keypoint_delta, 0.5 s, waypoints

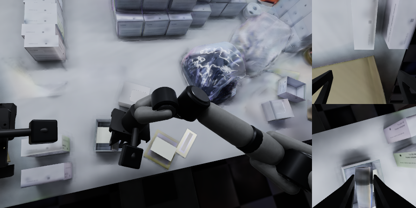R -13 496 45, -40 81 -43, -92 -34 20, 25. L -239 433 32, -13 99 -3, 18 0 -98, 89. Camera 608, 18 93 31, 98 -19 0

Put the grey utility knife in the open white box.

R501511516478473474524491465 L500500500501500496499500504
